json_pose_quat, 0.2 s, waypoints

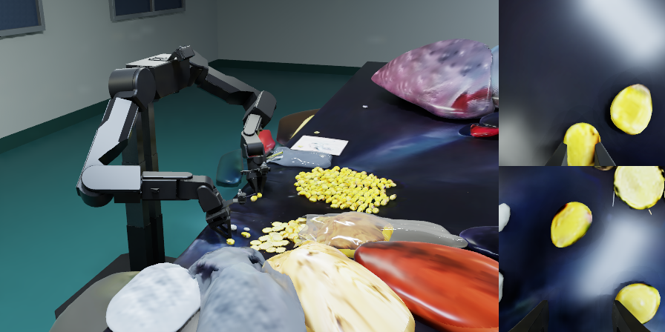R 372 -287 21, 39 16 -91, 39 -92 1, 39. L 352 61 14, 22 -26 -94, -76 -64 0, 15. Camera 951 -1663 790, -32 88 -34, 94 35 0
{"right": {"position": [0.372, -0.287, 0.021], "rotation": [0.039, -0.957, -0.195, -0.212], "gripper": 0.039}, "left": {"position": [0.352, 0.061, 0.014], "rotation": [0.071, 0.893, -0.416, 0.157], "gripper": 0.015}}

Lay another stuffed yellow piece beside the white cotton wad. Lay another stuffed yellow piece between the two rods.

{"right": {"position": [0.391, -0.266, 0.042], "rotation": [0.034, -0.964, -0.131, -0.228], "gripper": 0.040}, "left": {"gripper": 0.011}}
